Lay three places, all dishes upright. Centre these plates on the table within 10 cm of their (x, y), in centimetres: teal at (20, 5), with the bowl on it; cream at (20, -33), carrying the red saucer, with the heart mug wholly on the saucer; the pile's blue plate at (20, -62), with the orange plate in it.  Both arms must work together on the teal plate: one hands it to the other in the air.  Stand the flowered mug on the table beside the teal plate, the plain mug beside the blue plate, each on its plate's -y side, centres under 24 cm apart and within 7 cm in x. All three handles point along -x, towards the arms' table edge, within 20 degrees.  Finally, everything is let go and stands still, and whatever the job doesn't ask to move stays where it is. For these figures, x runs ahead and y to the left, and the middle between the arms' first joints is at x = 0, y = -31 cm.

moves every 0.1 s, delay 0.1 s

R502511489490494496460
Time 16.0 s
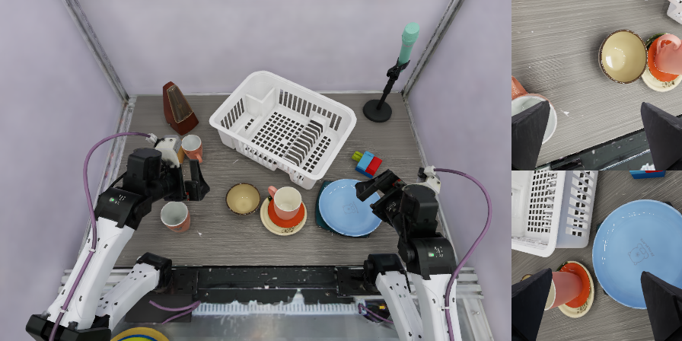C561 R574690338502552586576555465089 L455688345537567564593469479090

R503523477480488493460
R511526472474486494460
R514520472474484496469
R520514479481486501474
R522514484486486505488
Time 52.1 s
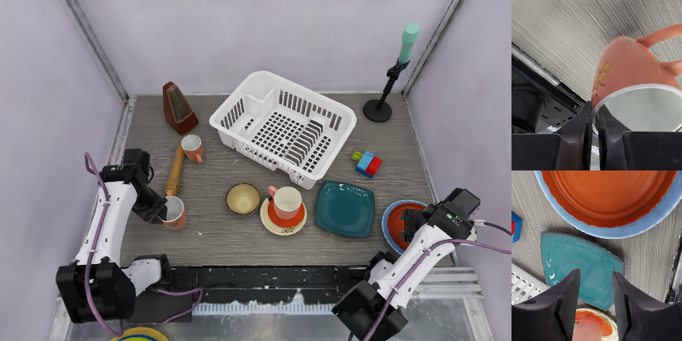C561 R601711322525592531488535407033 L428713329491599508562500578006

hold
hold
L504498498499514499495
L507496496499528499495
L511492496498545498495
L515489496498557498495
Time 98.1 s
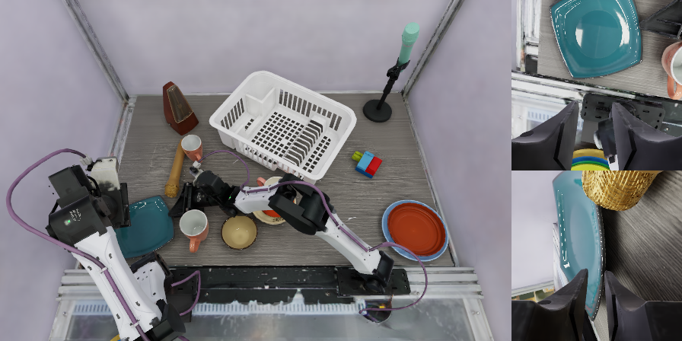C561 R428735345409540510541589518019 L412681321484584552598509515035

R592485521486529475500
R597498506481532470500
R600509493477534466500
R604516485475535464500
R605517481475536464500
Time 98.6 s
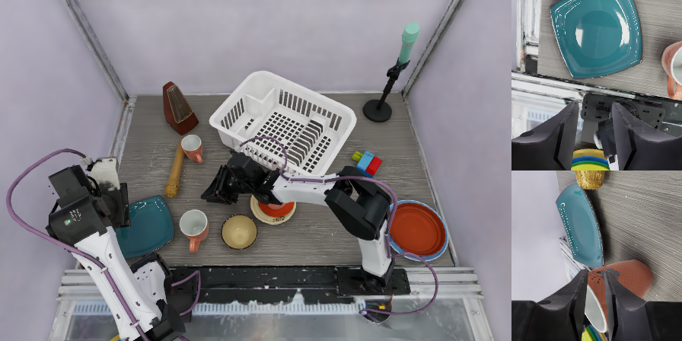C561 R458716350421556527557582496019 L412681321484584552598509515035

R606516480475536465500
R607517480475536467500
R608517481476535468500
R610520483477535469540
R610521483478534471540
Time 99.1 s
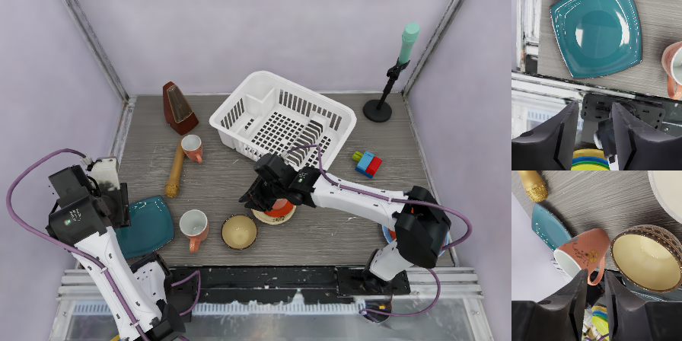C561 R491707341452581534566559453025 L412681321484584552598509515035

R610523483479533473540
R609523483479531475523
R608524484480531476517
R606525483481530477506
R605527479481532477500
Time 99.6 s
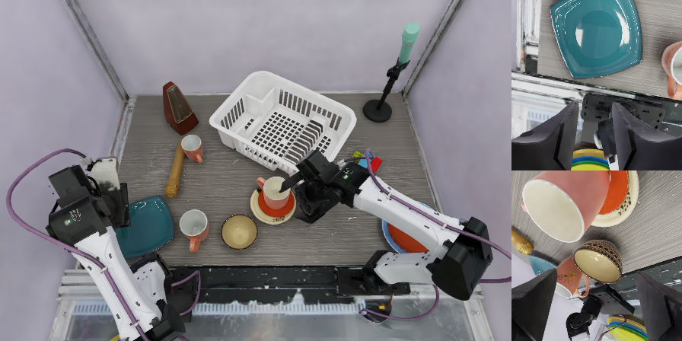C561 R525705338476592532550540423079 L412681321484584552598509515035

R604528475481534477500
R601527469480536478500
R599527464480537478500
R594526459479537479500
R590524455478537480500
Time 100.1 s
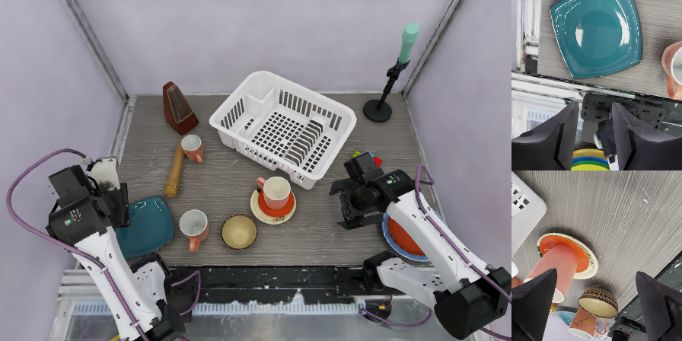C561 R558708334501596527516527405079 L412681321484584552598509515035

R585523452477537482500
R582523449476537483500
R579522450477537484500
R576521451478537486500
R575519449478538487500
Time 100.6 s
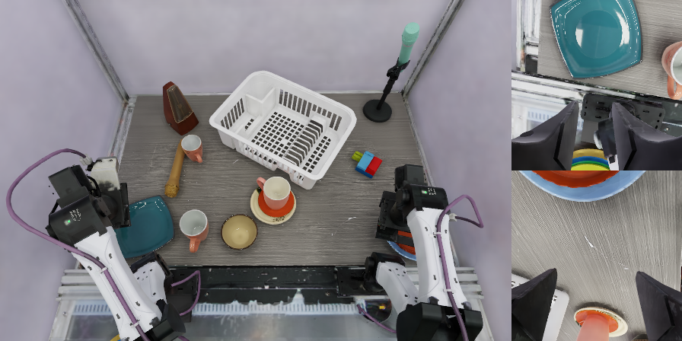C561 R589713325524596511465519408079 L412681321484584552598509515035

R574519447477539489500
R572520445477541491500
R571520445477542493500
R565521444477542496500
R560521445478541498500
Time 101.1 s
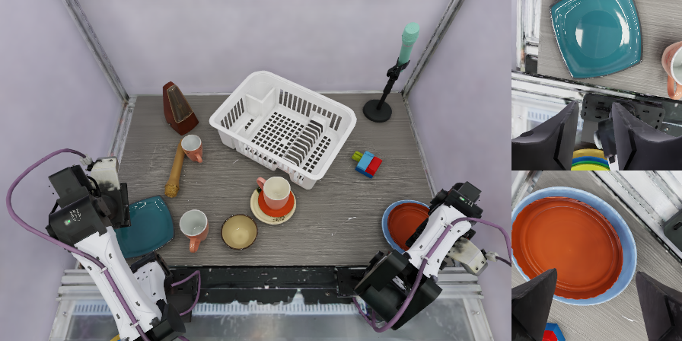C561 R617718310533592480421515440079 L412681321484584552598509515035

R545519454481533500500
R534515464485526501500
R515507475489514503500
R499504480490507508500
R492502483491504508500
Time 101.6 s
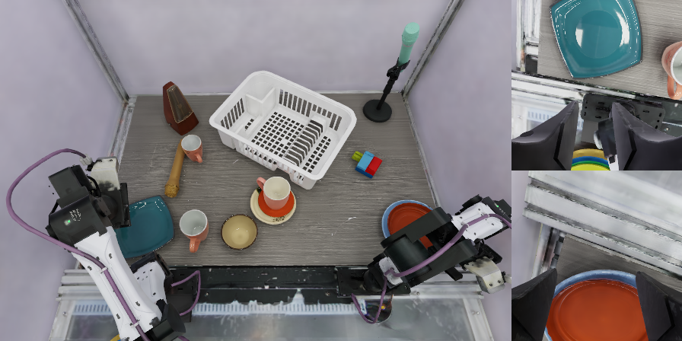C561 R632726299522589460406509468079 L412681321484584552598509515035

R491501484491503508500
R490502484491503508500
R490502484491503508500
R491502484491503508500
R490502484491503508500
R491501484491503508500
R491500487493502506500
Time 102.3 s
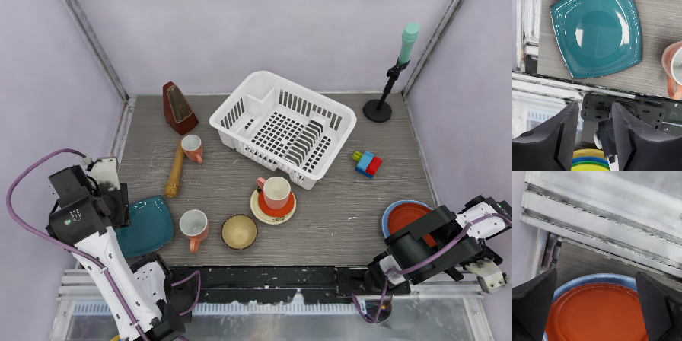C561 R632726298518589458405505469079 L412681321484584552598509515035

R493499491495501504500
R495499495497500502500
R497500498
hold
hold
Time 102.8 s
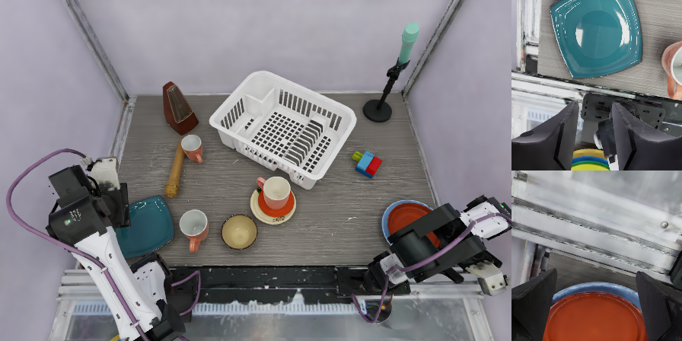C561 R630726295514587452404499471079 L412681321484584552598509515035

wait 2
R507508504502500497500
R512515506503500495500
R512522506503500495500
R507527505502500497500
R501527503
R499524503501501499500
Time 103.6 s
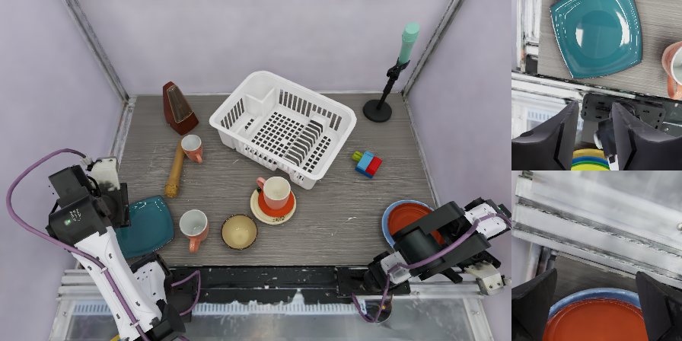C561 R632731296516587453404502471079 L412681321484584552598509515035

R497520504
R495518505501502500500
R490515507500502502500
R485512508500502504500
R485510510500501503500
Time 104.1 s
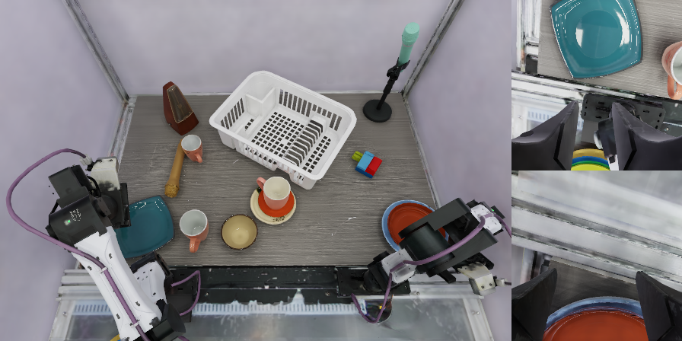C561 R632735297515587453404502473079 L412681321484584552598509515035

R484507511500500503500
R490508516500495502500
R495510520501489502500
R497509526501483502500
R498508534502478502500
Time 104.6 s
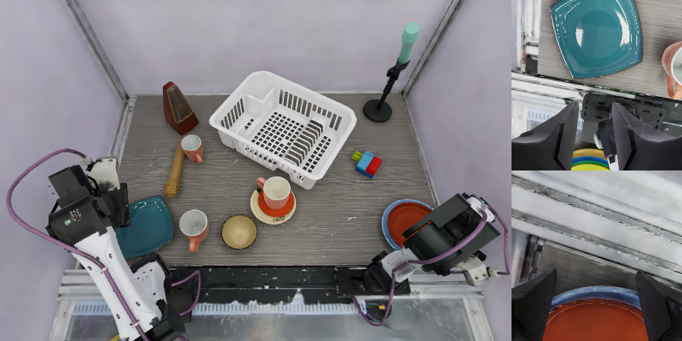C561 R629737302517585451405500467079 L412681321484584552598509515035

R500506541503473501500
R500506545504470502500
R498505545504468503500
R497504545504467503500
R494504545504467504500
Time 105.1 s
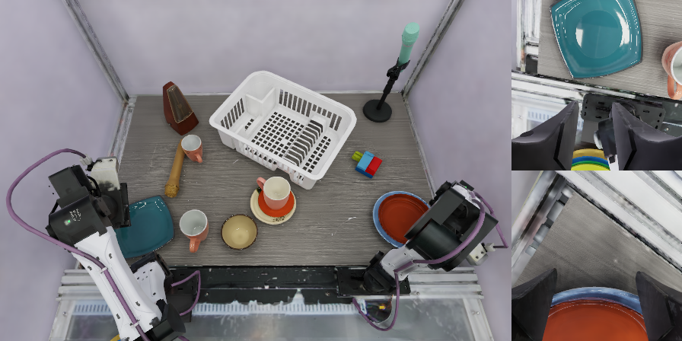C561 R630738314533585458420501440079 L412681321484584552598509515035

R491504545503467504500
R488505543503467504500
R485505542503467505500
R481505540503467505500
R477505539502467505500
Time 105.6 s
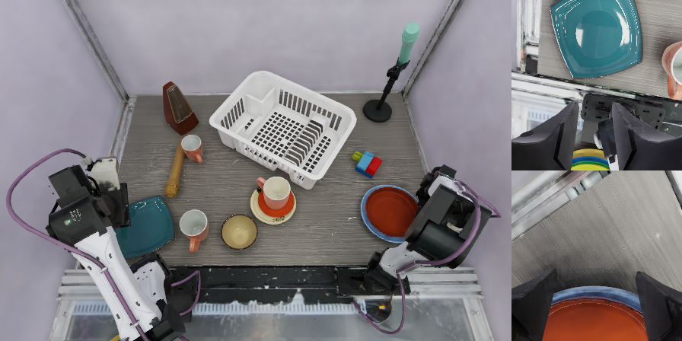C561 R628738327546584472447500415079 L412681321484584552598509515035

R471505537502467505500
R467505534502468506500
R463506526501471506500
R460506519501473506500
R461507508500482506500
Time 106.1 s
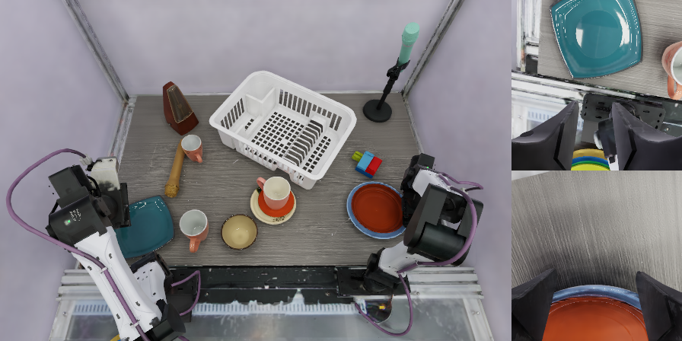C561 R621737339553584489480500402079 L412681321484584552598509515035

R463507498499490506500
R473508496499494506500
R480508495499495506500
R496506496500494506500
R508504499500491506500
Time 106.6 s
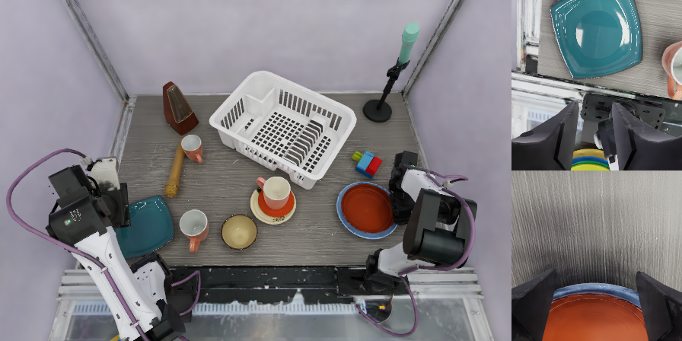C561 R614737342554584496492500400079 L412681321484584552598509515035

R506504496500494506500
R502504495500498505500
R496503499502498503500
R494503501502498503500
R494503501502498503500
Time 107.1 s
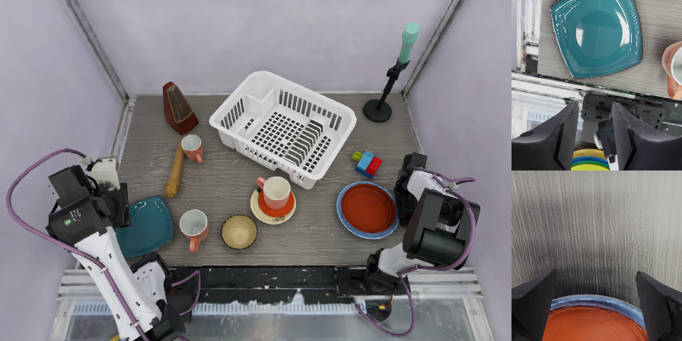C561 R617737340551586494493497400079 L412681321484584552598509515035

R494503501502498503500
R494503501502498503500
R494503501502498503500
R495503501502498503500
R496502501
R498501502
R499501502
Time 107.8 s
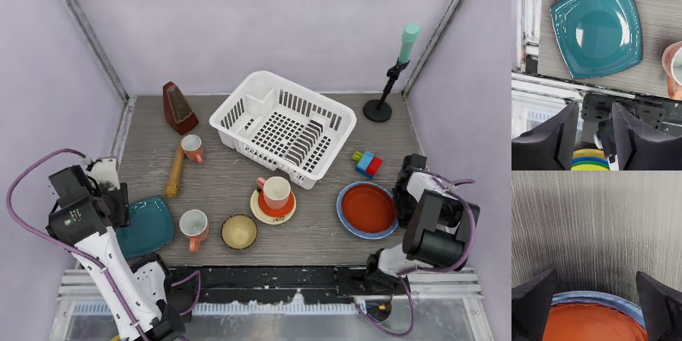C561 R615738340549587496494498400079 L412681321484584552598509515035

hold
hold
hold
hold
hold
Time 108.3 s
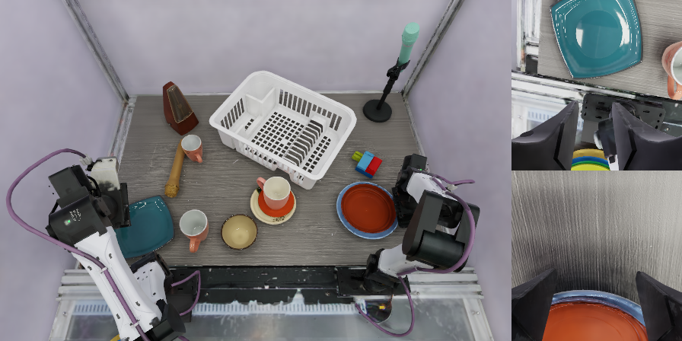C561 R615738341549587497495499400079 L412681321484584552598509515035

R499490491495499502500
R498481483491498504500
R491465483493497506500
R484452486495496508500
R464444493500493510460
R445442498503490512460
R428447501503486514468
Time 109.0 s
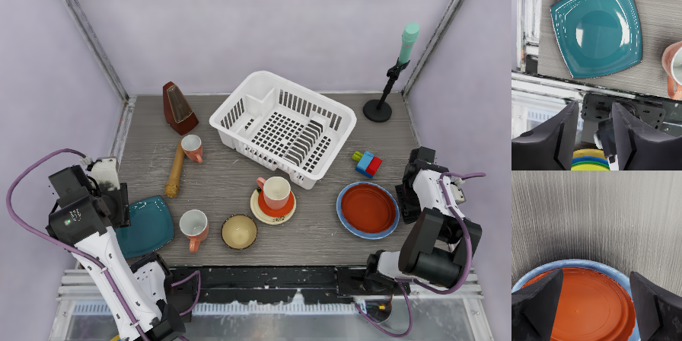C561 R610724339544590499501499400054 L412681321484584552598509515035

R422451502503485515493
R421455502501485515500
R421457501499485515500
R419459501496485515500
R419463501494485514500
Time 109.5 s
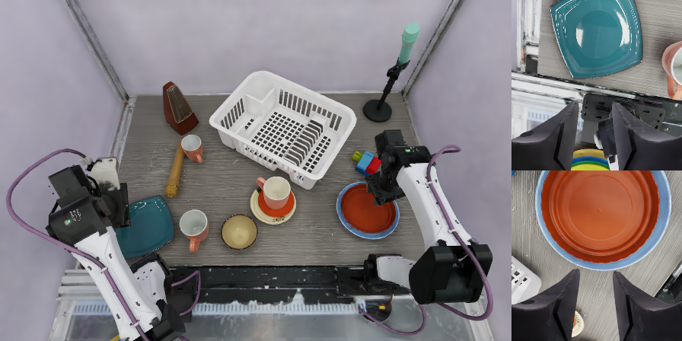C561 R580706343526595517530509405035 L412681321484584552598509515035

R418472501491488511500
R417479500490490508500
R416486499489492505500
R415491499489494503500
R415500502492495503500
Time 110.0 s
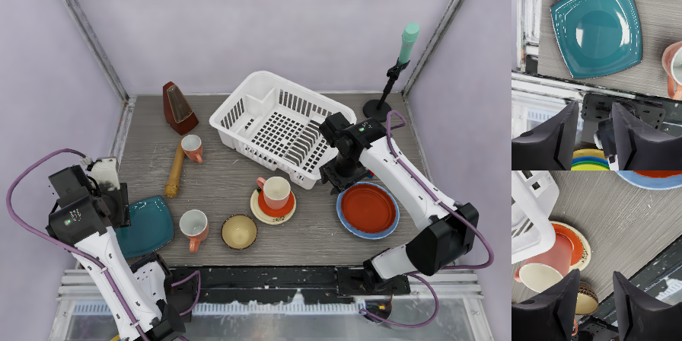C561 R546697347510599514552507415035 L412681321484584552598509515035

R415508505494495503500
R436518507498496503500
R455525510501497502500
R482519505500500500500
R497511499499501497500
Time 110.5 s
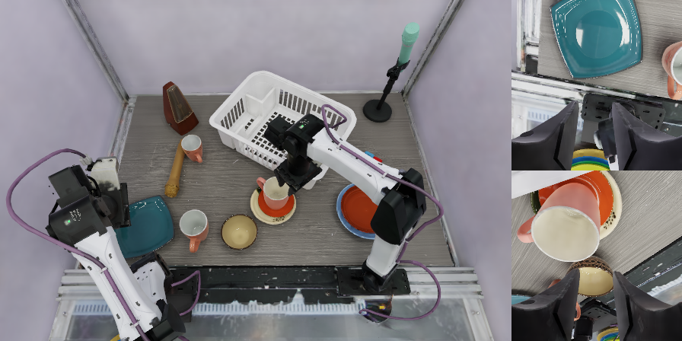C561 R519702348506599510561504421035 L412681321484584552598509515035

R503507497498501496500
R503506497498501496500
R503506497498501496500
R503506497498501496500
R503506497498501496500
R503506497498501496500
R503505497498501496500
R503504497498501497500
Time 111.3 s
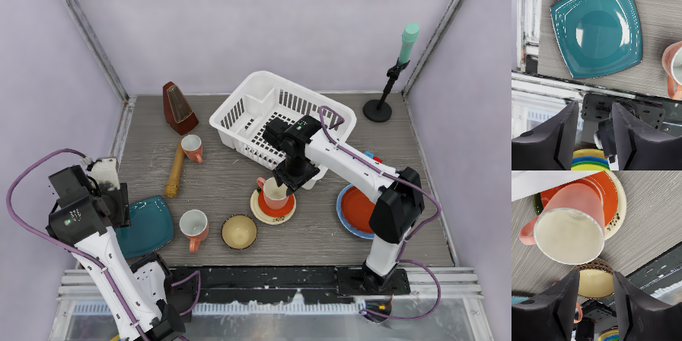C561 R519704349507599509561503421035 L412681321484584552598509515035

R503501499
R502499500
hold
hold
hold
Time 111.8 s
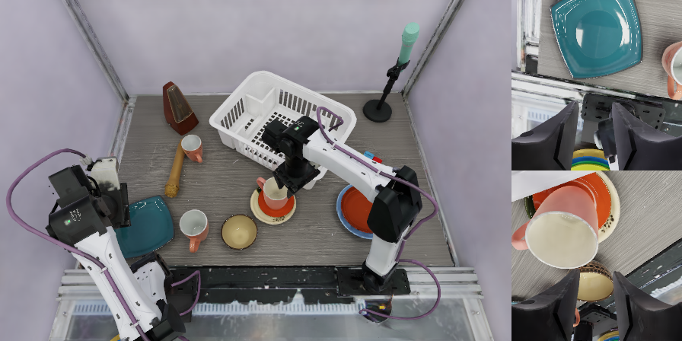C561 R519705348509599507561500421035 L412681321484584552598509515035

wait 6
R493509507504500503500
R488519513507501506500
R489528512506501505500
R492531507504500504500
R494526505504500503500
R495525504503500503500
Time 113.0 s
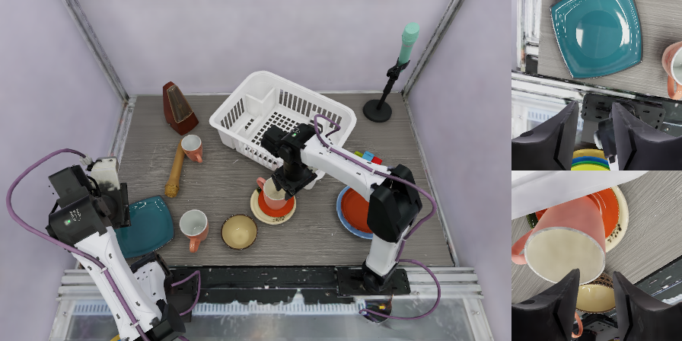C561 R518712349508599509561503420035 L412681321484584552598509515035

R497522502
R498520501501500501500
R501514498500500500500
R503509496499500499500
R504507495499500499486
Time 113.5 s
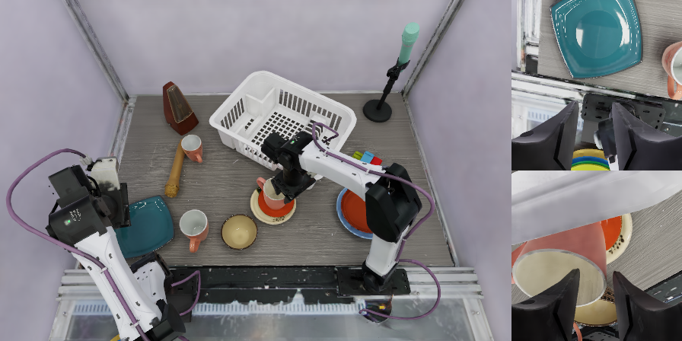C561 R518718349508599510560503420035 L412681321484584552598509515035

R503506496499500499486
R503506496499500499491
R503505497
R503505497
R503505497
R502505497499500499478
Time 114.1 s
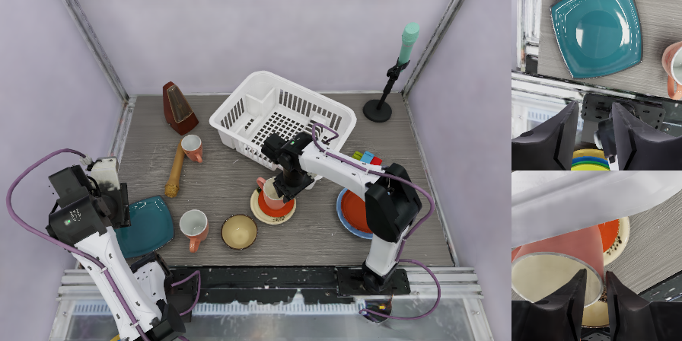C561 R519719349508599509561502420021 L412681321484584552598509515035

R501503499500500500478
R499501500501500501488
R499500500500500501495
R499500500500500501495
R499500500500500501495
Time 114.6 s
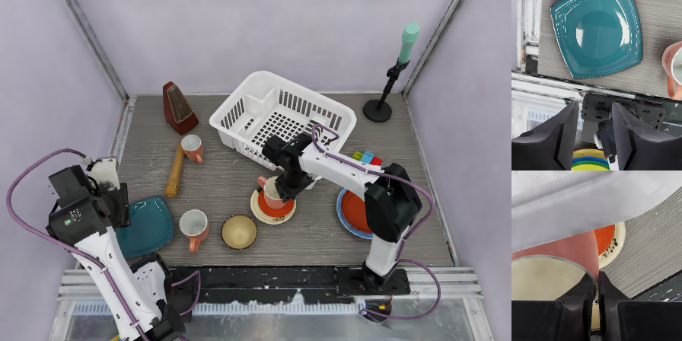C561 R520720348509599508560501420006 L412681321484584552598509515035

R504493495498500499495
R509485490496500496495
R508474491496500497495
R508463491496500497495
R499464500500500501495
R490471508504500505494
R491480508504500505494
R493484506504500504495
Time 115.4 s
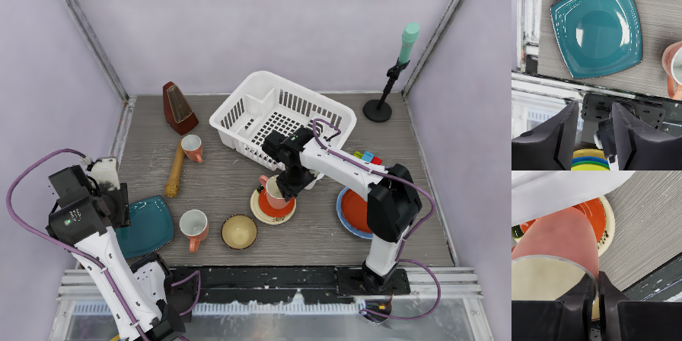C561 R521715347512599505560497420006 L412681321484584552598509515035

R493484506504500504494
R493484506504500504495
R493484506504500504495
R493484506504500504495
R493485505503500504494
R495487504503500503495
R498492500
R501495498
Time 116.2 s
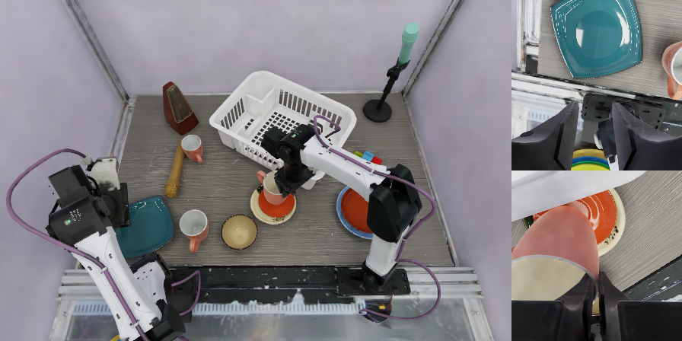C561 R519712349509599508560501420006 L412681321484584552598509515035

R501496498
R501498499
hold
hold
hold
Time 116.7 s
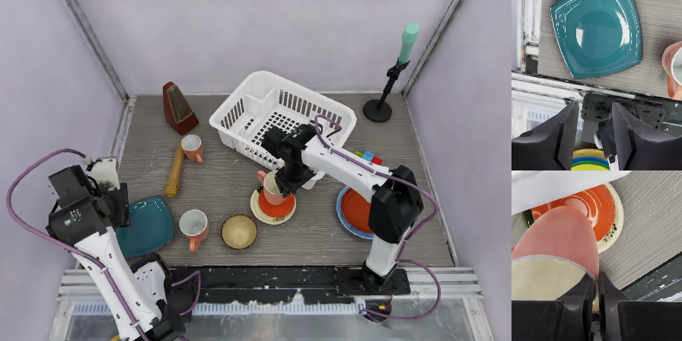C561 R519711348509599509560501420006 L412681321484584552598509515035

R508497494499485500494
R517494488499470500495
R535488475497453499494
R551487463496442498494
R564489467495439498494
R571492475495439498494
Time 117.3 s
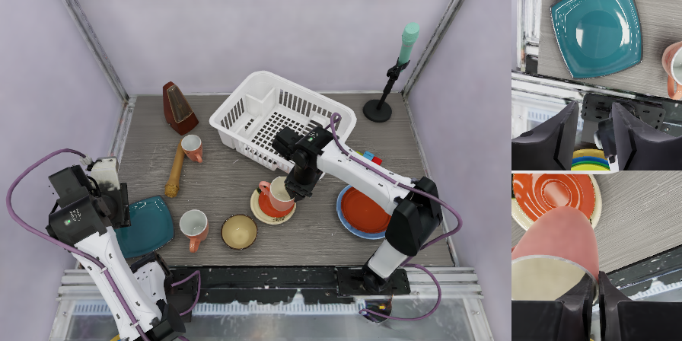C561 R525706343505599513583503444006 L412681321484584552598509515035

R573497491495442498494
R572502501495443498495
R569505508495445498494
R567507511495446499495
R566507513495447500494
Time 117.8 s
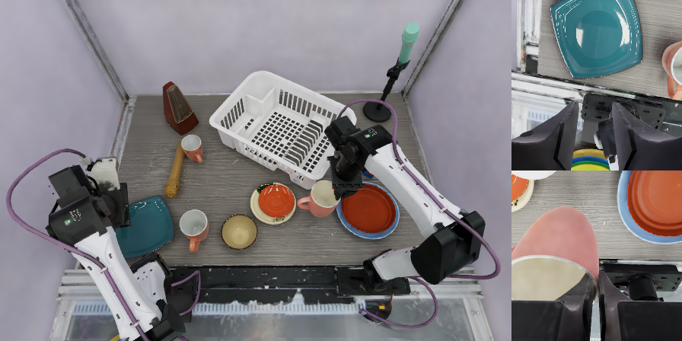C561 R557699341498599515600501504006 L412681321484584552598509515035

R565507515495447501494
R564507517496447502495
R562507521496446503494
R562509525497446503494
R562512527498445503494
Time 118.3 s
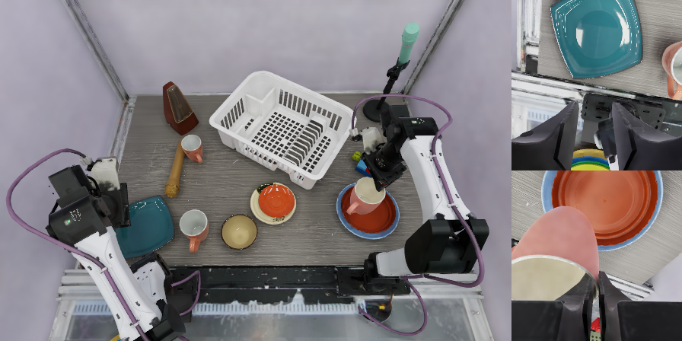C561 R585698347495599512586498552006 L412681321484584552598509515035

R563516527498446503495
R564519527498446502495
R560524526498451502495
R557528525499455501495
R548531521499462502495
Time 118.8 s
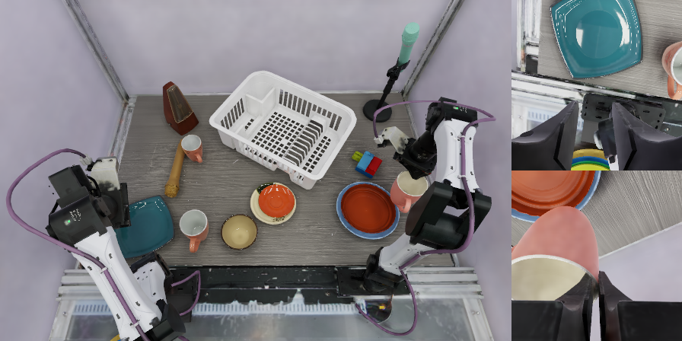C561 R613701356493599508548497588006 L412681321484584552598509515035

R543532521500468501495
R534535519501477501495
R527538516501483501495
R517538511500492502495
R508540504498497504495
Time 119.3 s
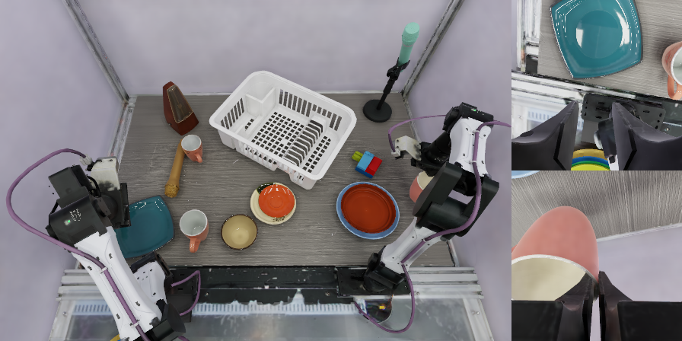C561 R627709362493600507521494598006 L412681321484584552598509515035

R501541497496500505495
R498541493495501506495
R498537492495501506495
R497533492495500506495
R496529491494500506495
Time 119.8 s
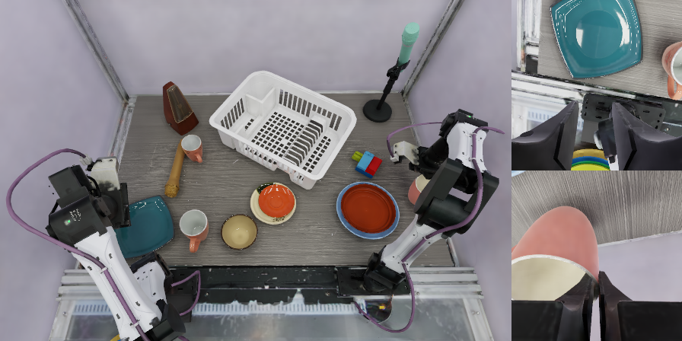C561 R628716363493600507520494598006 L412681321484584552598509515035

R494525488493500507495
R494523488493500507494
R494522489494500507495
R494522489494500507529
R494522489494500507529
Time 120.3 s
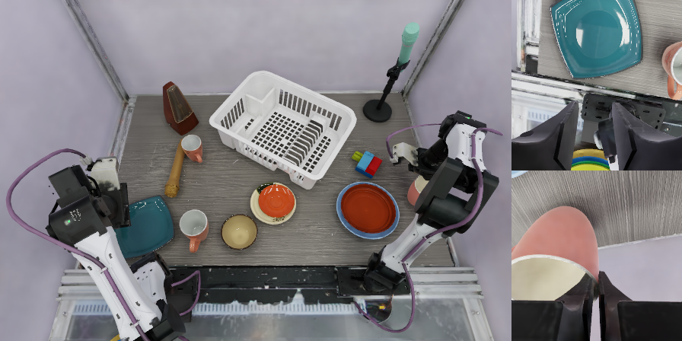C561 R629717363493600507520495598007 L412681321484584552598509515035

R494522489494500506525
R494522489494500506500
R494521490494500506500
R495516493495500505500
R496509496497500504500
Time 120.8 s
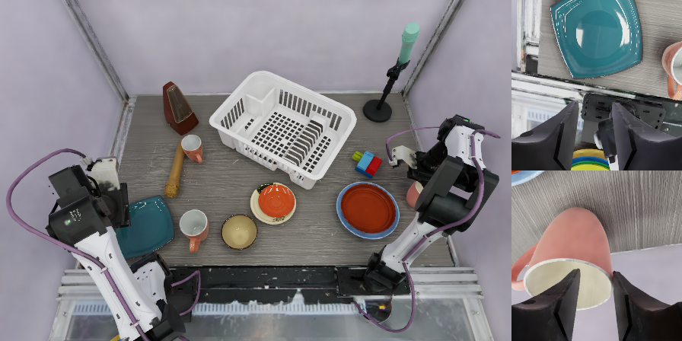C561 R628721361490599503521499598034 L412681321484584552598509515035

R497502498
R498499498
R498499498
R498499498
R499499498
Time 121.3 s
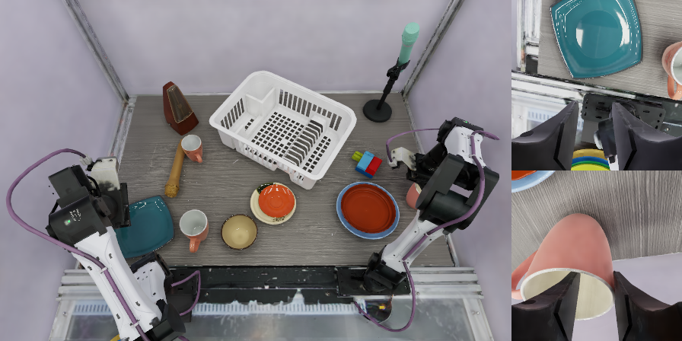C561 R627723360487599502521501598034 L412681321484584552598509515035

hold
hold
hold
hold
hold
